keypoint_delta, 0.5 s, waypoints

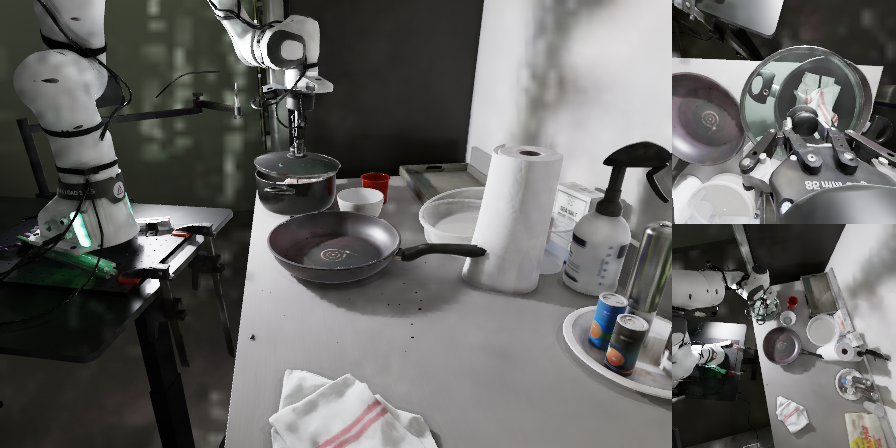R -111 316 1224, -9 100 -1, -15 0 99, 46. Camera 503, -1 41 91, 100 1 0

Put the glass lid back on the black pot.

R492497544493501539506501460
